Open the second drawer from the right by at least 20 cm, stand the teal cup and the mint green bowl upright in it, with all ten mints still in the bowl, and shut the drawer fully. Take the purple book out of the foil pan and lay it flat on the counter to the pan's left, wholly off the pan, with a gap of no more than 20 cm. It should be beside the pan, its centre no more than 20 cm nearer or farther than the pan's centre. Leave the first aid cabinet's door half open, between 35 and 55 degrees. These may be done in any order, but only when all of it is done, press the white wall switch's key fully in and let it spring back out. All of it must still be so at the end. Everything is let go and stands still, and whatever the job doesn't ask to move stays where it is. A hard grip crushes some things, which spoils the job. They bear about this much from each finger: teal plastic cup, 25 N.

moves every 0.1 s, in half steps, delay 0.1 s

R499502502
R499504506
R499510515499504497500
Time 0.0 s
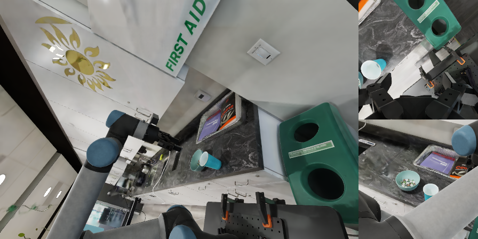C513 R414551377501600503532502405085

R496518527497506496500
R492526539496510494500
R489536550496512494500
R483546561495514491500
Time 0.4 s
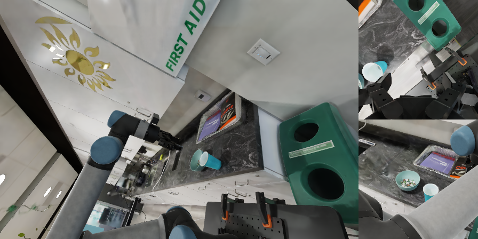C513 R414553381503600502530501405085

R475554573496516489500
R466562583497518487500
R455568591500520487500
R442576601501522485500
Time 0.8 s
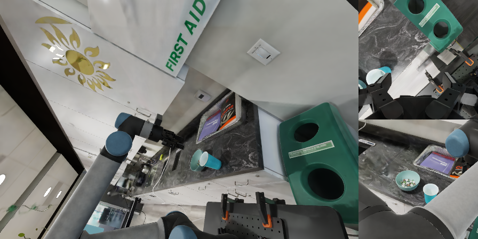C513 R410560391509600501522499402085

R428582605504524482500
R413590609507526481500
R395594609510526480500
R377600609512528479500
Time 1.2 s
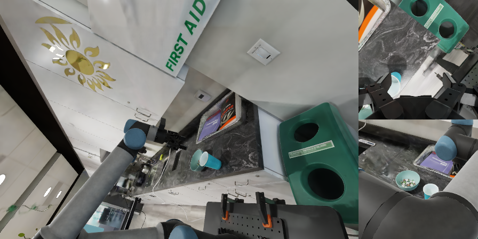C513 R401569405517599502512500401085

R360604603516528481500
R345606598520528481500
R331608586524530483500
R317610573528530485500
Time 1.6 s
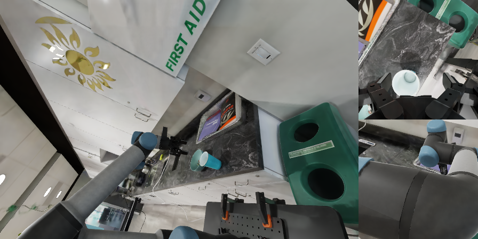C513 R383581418525596508500508400085

R306612558530530488500
R298612543534528490500
R294610525535528493500
R291608508538526496500
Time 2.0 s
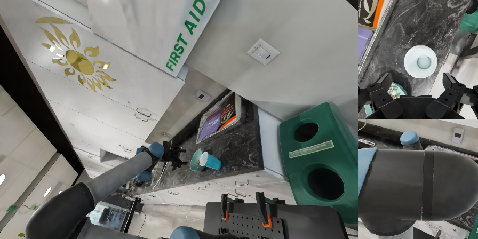C513 R360594424532593518489522403085

R292604491538526499500
R296600475539524502500
R303596461539522506500
R314590448539520508500
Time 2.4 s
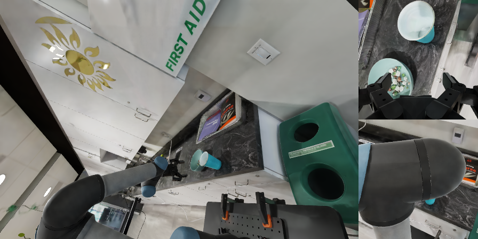C513 R335605423534589530479538410085

R325586438537520511500
R339580432534518512500
R355572428531516513500
R372566426529514514500
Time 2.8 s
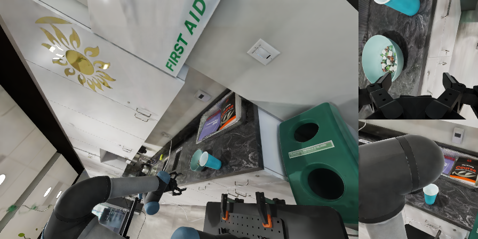C513 R315614416532586541470550419085

R389558427526512515500
R405550431522510513500
R423542440519508512500
R441534448515506510500
